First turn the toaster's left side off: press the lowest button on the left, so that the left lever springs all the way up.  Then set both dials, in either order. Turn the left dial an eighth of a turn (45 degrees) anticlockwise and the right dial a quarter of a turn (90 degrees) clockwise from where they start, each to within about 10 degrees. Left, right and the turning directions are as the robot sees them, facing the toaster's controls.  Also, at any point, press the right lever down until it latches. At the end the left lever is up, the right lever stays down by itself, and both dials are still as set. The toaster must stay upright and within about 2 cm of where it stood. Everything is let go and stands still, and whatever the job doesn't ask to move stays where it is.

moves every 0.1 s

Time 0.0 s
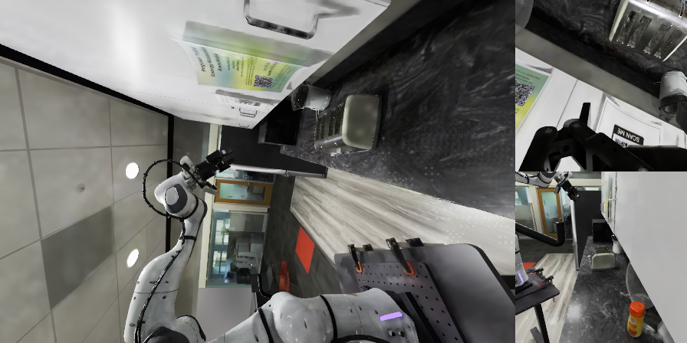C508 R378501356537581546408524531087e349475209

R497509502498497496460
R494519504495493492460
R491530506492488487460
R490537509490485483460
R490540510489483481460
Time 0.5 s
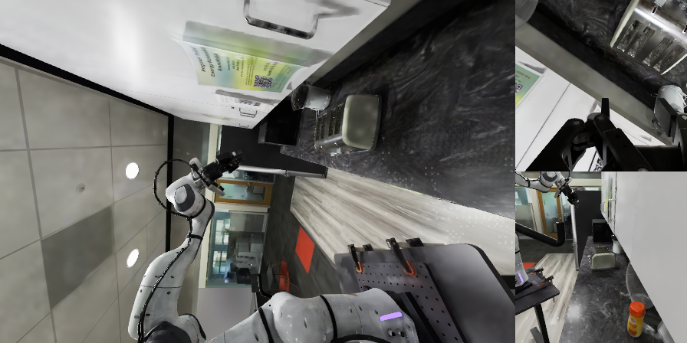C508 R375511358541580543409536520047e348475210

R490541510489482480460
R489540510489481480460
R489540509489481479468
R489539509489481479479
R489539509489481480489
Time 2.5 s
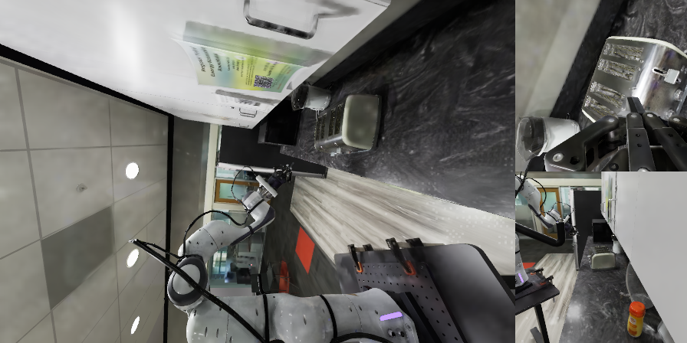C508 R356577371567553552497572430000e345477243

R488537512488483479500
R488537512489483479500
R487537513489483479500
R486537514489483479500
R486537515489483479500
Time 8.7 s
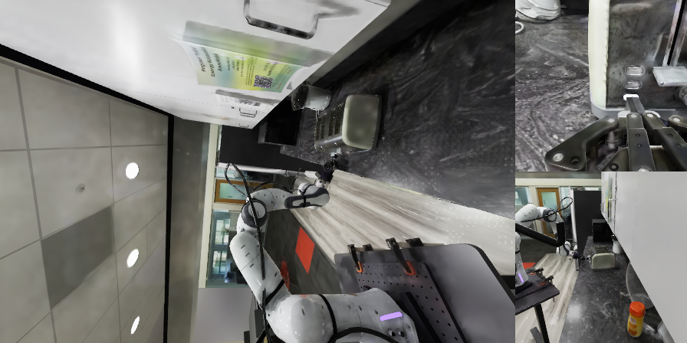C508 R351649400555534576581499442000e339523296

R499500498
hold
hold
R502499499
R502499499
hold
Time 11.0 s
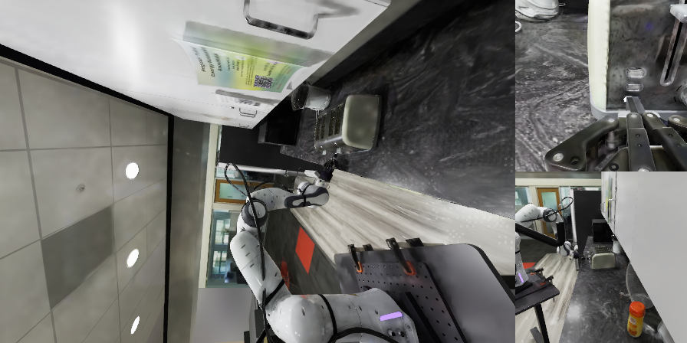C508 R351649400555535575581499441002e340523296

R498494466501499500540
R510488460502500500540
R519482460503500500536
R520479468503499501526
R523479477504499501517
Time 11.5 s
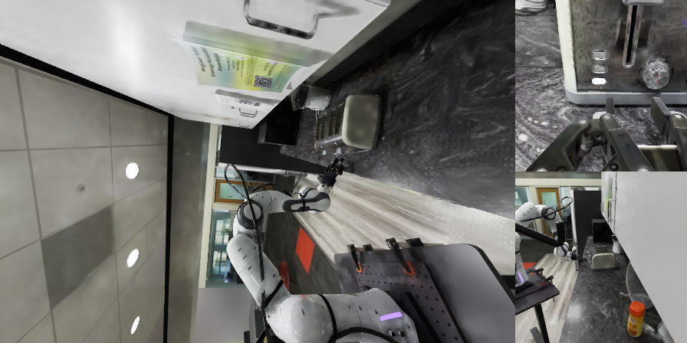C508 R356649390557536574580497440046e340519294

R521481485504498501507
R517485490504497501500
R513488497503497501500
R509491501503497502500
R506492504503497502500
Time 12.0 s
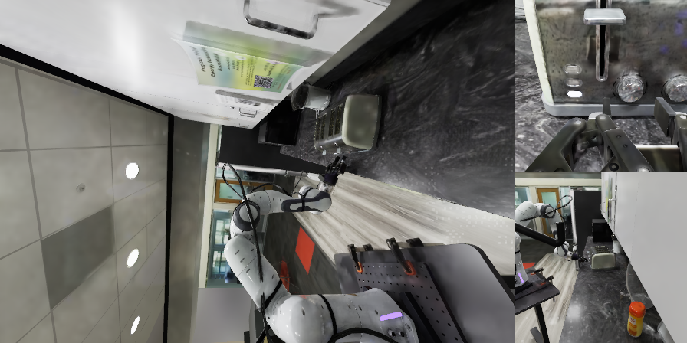C508 R362647388558535574580497439049e341516293

R505494506502497502500
R504495507502497502500
R503496509502497503500
R503497510502497503500
R502498509502497503500
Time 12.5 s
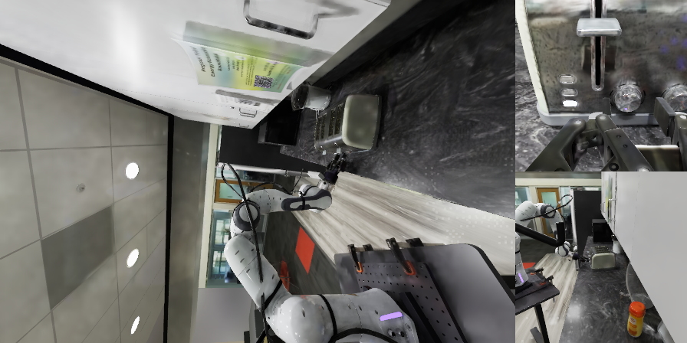C508 R364646390558534574579497439049e342516293

R501499507501497502500
R499500505501497502500
R498500504501497502500
R497500503501497502500
R497500503501497502500
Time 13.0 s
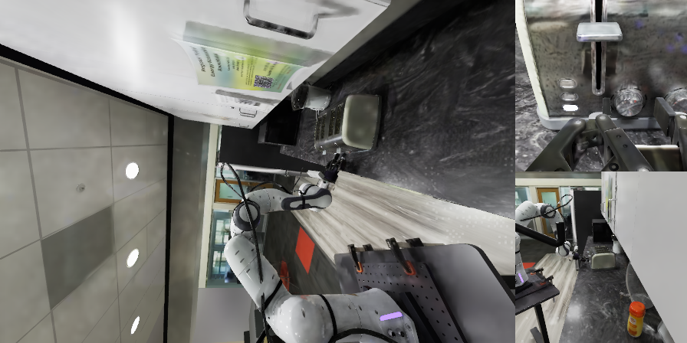C508 R365645391557534575580498440049e343516293

R498500503501497502500
hold
hold
hold
hold
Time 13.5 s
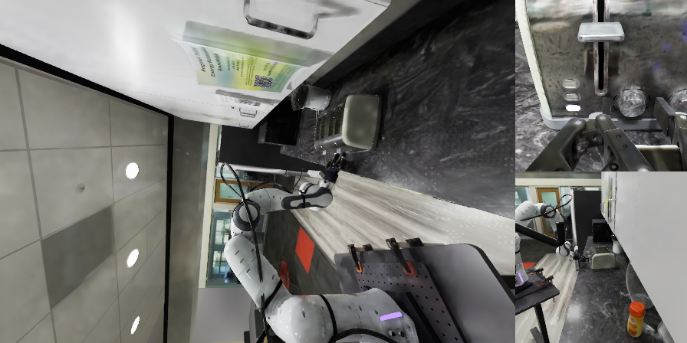C508 R365646391555534576581499442049e343516293

R499499499500500500460
R500499499500500500460
R500499499500500500460
R500499499500500500465
R500499499500500500473
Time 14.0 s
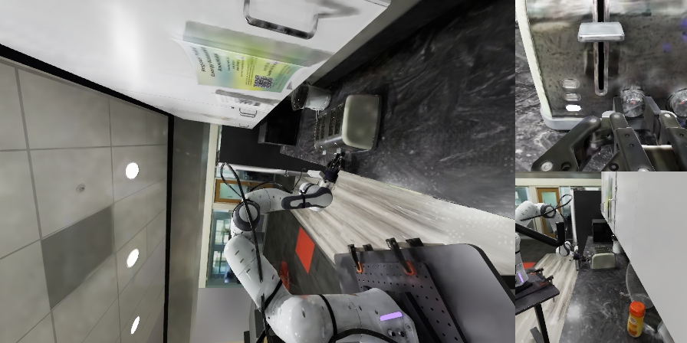C508 R364646391555534576581500442027e343516293

R500499499500500500473
R500499499500500500473
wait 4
R500499499496500494490
R500500499492500487490
R500500499487500481490
R500500499485501478490
R500500499484501476490
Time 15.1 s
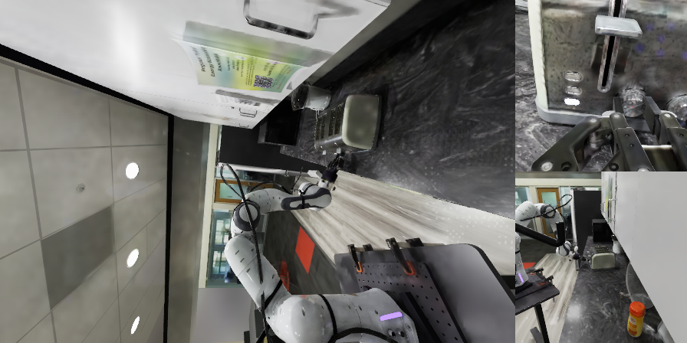C508 R365646391559535573581483444027e341517293

R500499499484501475490
R500499499484501474490
R500499499485502474490
R500499499485502473490
R500499499485502473490
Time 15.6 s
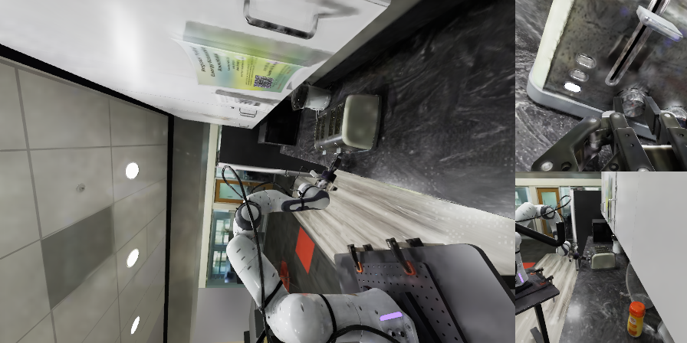C508 R365646391567532567573453450027e337519294

R500499499484502473490
R500499499484502473490
R500499499488502480490
R500499499493502486490
R500500499496502491490
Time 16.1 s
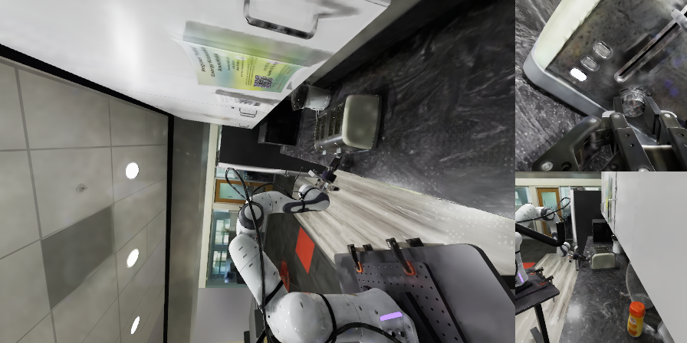C508 R365645391572527564562433459027e333523295

R500500499497502493490
R500500499497503493522
R500500499498503494522
R499500498499503495522
R499502498499502497514
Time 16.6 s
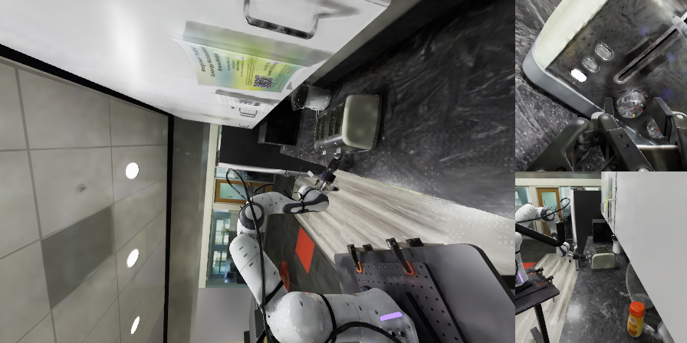C508 R364644391574524562557429459047e332524295

R498503494
R497503491
R496501480
R496499470
R510498464500499499500
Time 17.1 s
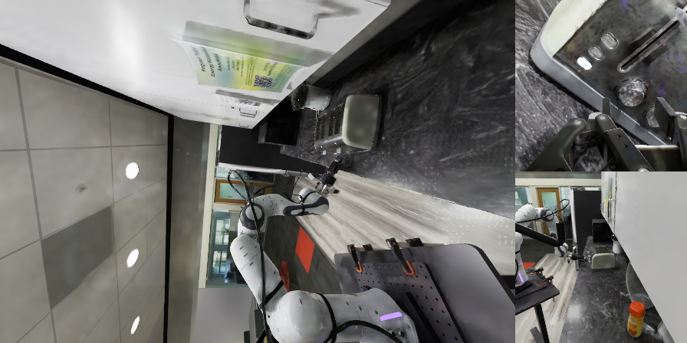C508 R362646387575523562555427460050e329524294

R521496463
R525493470
R527492480502498501500
R524491489502497502500
R519493493502496502500
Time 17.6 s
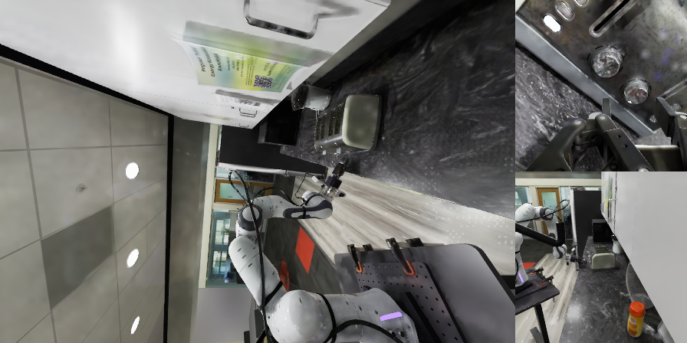C508 R369646379577521561552425460050e329522293

R515495498502497503500
R511498502501497504500
R509499504501497505500
R508500506501497505500
R507501507501497505500
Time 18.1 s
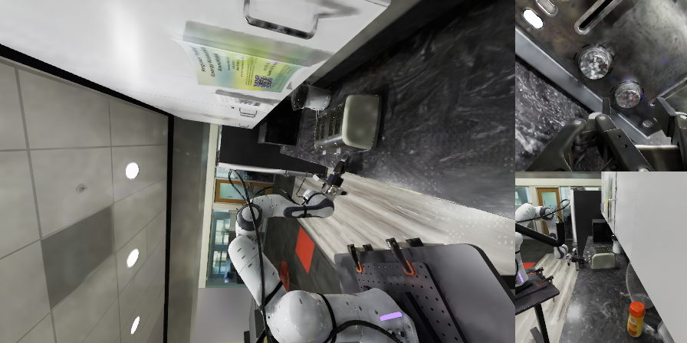C508 R374644380577518561551424460050e331522294

R506502509501498506500
R506503510501498506500
R505504509501497506500
R504505506500497505500
R503506504500497505500
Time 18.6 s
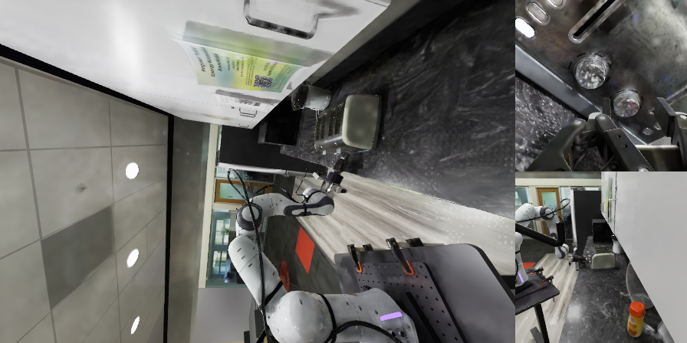C508 R376644382577518561551424459050e332522294

R502506503500497505500
R501506503500497505500
R501506502500497505500
R502505501500498504500
R502502500500499503500
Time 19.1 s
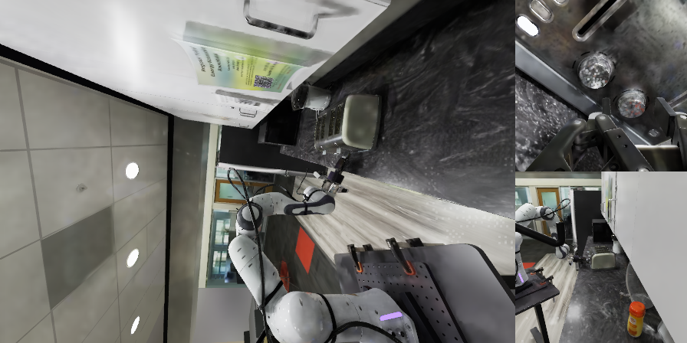C508 R376645383575521563554426460050e333522294

hold
R498499498
R497498498
R497498498
R499498498
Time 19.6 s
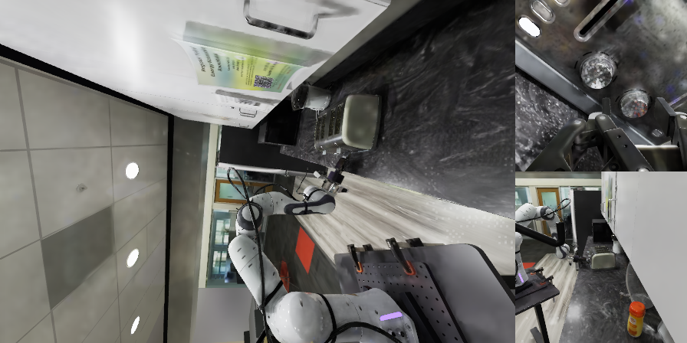C508 R376646383574522563555427461050e334522294

R501498497
R501498497
R501499498
hold
hold
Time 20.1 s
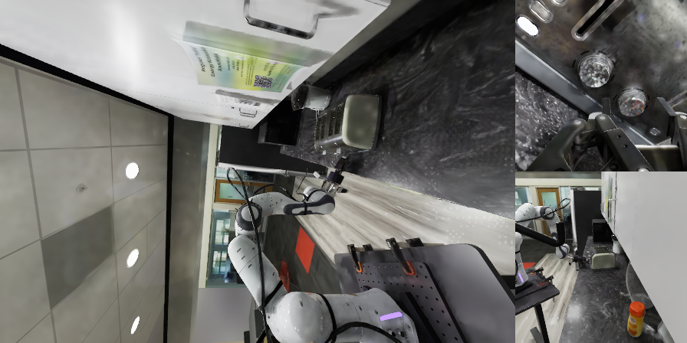C508 R376645383574522563555427461050e334521294

hold
hold
R501500500500501500460
R501500500500501500460
R501500500500501500460
R500500500500500500464
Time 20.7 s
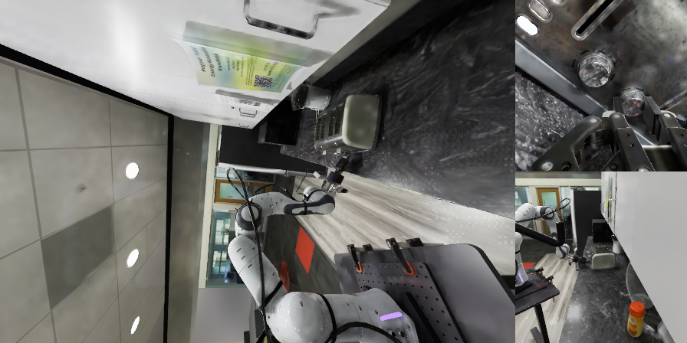C508 R376645383574522563556427461027e334521294

R500499500501500500473
R500499500500500500473
R500499500500500500473
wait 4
R500499500505500506490
R499499499510500513490
R499499499514500519490
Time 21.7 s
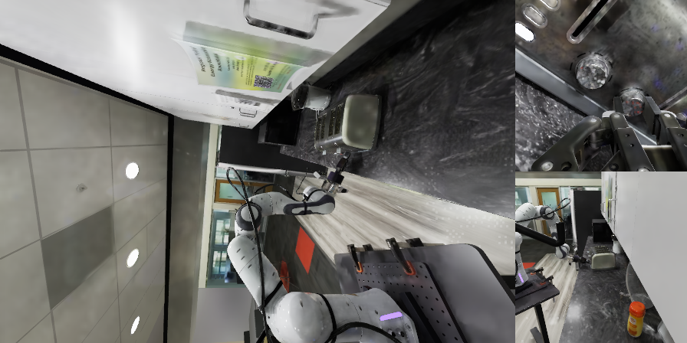C508 R376645383573523564560433457027e335520294

R499499499515500522490
R499499499515500523490
R499499499515500524490
R499499499516499524490
R499499499516499524490
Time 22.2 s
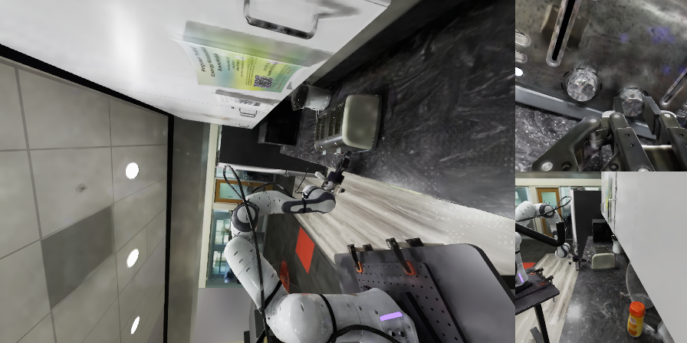C508 R376645383566529570575462445027e339516292

R499499499516499524490
R499499499515499523490
R499499499515499523490
R499499499515499523490
R499499499515499524490
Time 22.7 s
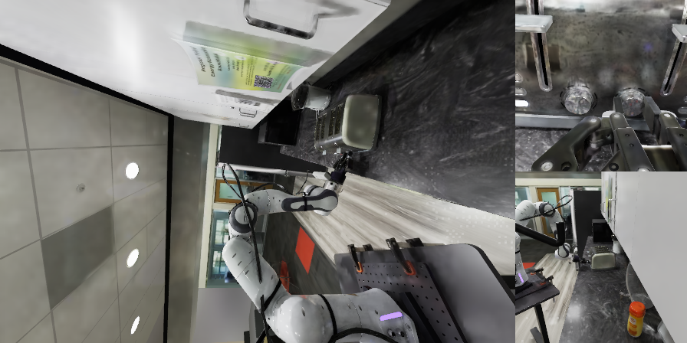C508 R376645383557531576581497441027e344514292

R499499499515499524490
R499499499515499524490
R499499499515499523490
R500499499516499523490
R500499499516500523490
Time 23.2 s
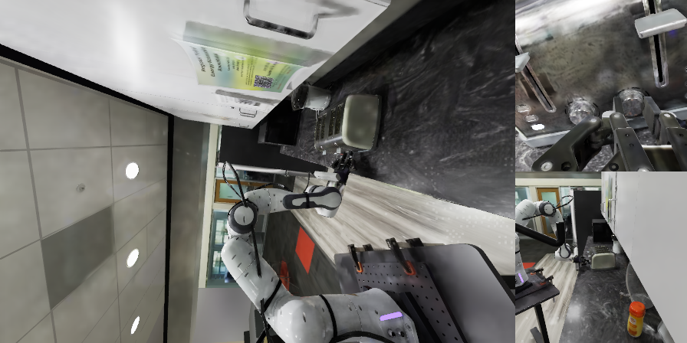C508 R376645383547531583577532444027e349513291

R500499499516500523490
R500499499516500523490
R500499499517500523490e502504503
R500499499517500523490e498506504
R500499499513500516490
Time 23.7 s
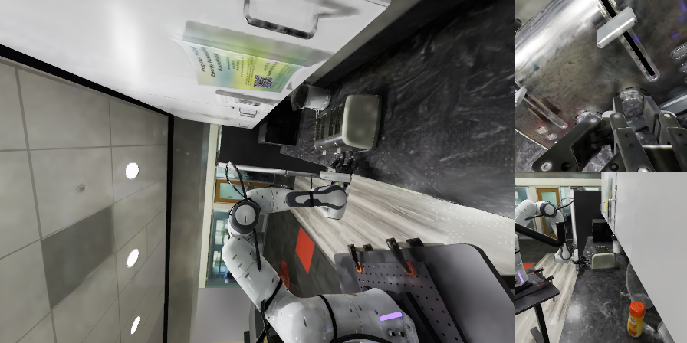C508 R375645383539527588563562453027e352513291

R500499499508500509490
R500499499505500504490
R500499499503500502490
hold
hold
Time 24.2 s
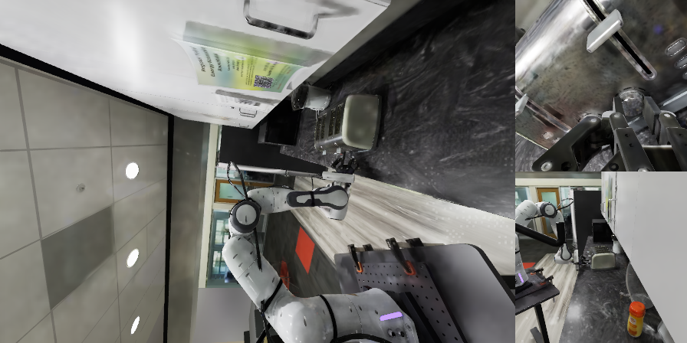C508 R375645383538525589559568456027e352514292

hold
hold
hold
R500499498501499498522
R500499498501499498522
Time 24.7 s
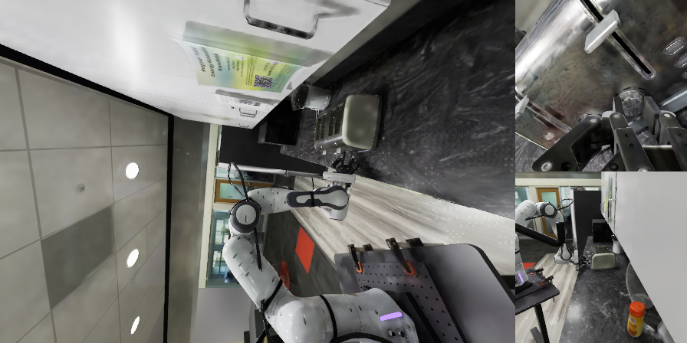C508 R376645383538524589559569457031e351514292

R500499498500499498522
R498502498499499499514e488500500
R495501496498499499500e483498498
R491500493497500498500
R487498485495501495500
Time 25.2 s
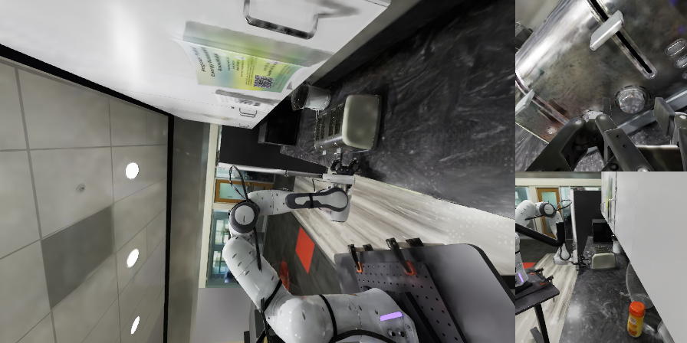C508 R374645381536522590562567459049e347514291

R487494477493502492500
R494484479489503486460
R500474483487503481460e484471478
R506466487485503479460e487466473
R507462490484503478465
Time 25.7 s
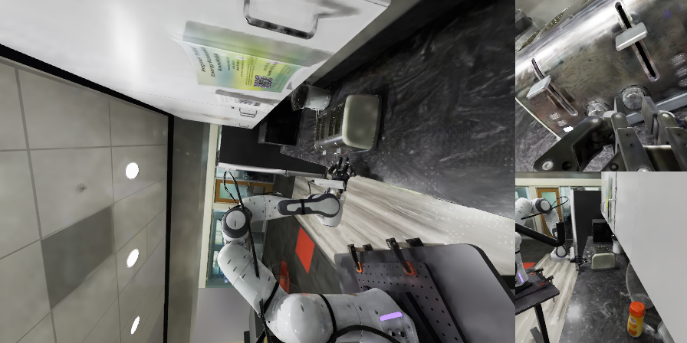C508 R372638376541525588572550452019e341507286

R507461490483503478475
R507461489483503478486
R507462488483503478500
R507462488483502477500
R509467491483502479500
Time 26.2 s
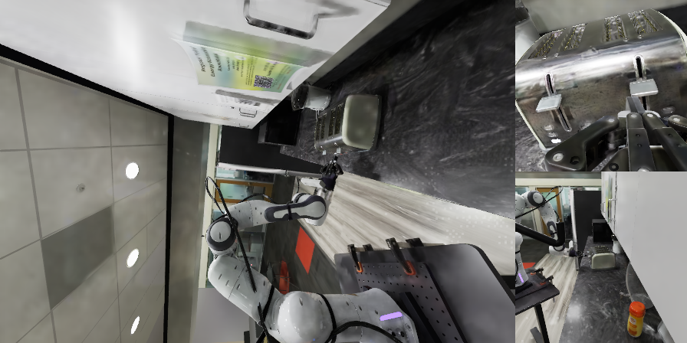C508 R374625374549526583580522445000e339497277

R511472495483502480500
R512484500487502486500
R512494504491502492500
R511503506494502496500
R510507507495502498500
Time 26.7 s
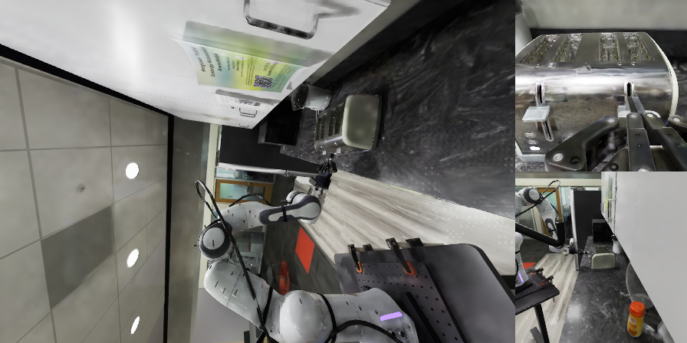C508 R378617373554526580582503443000e340492272

R507508509495502499500
R507509511495501499500
R507510513495501500500
R509512514495501500500
R508512514496501499500
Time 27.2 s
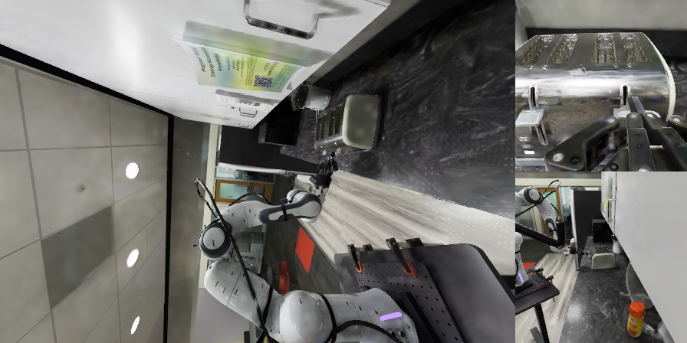C508 R380617374555527579581502442000e341493273

R506511512496500499500
R503511511496500499500
R502509510496500500500
R502508510496500500500
R502508510496500500500
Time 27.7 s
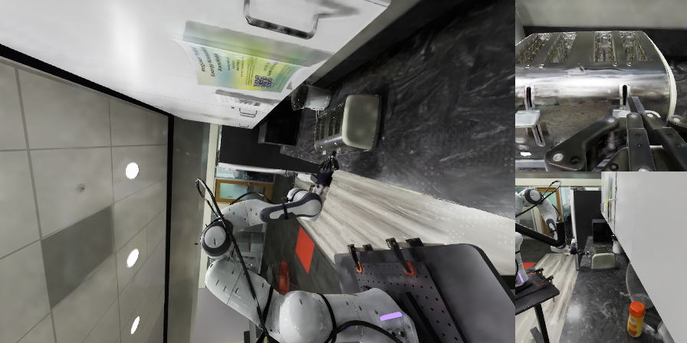C508 R381618375556527578581502442000e341494274

R502507508497500499500
R501506506
R499505503
R498503500
R498500499
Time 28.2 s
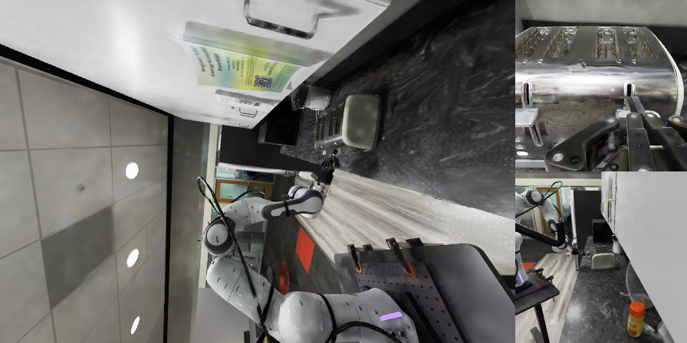C508 R382621377556529578582500442000e341495276

R499498498
R500498498
R501498498
R501498498
R501498498
R501498498
R500497498
R500497499
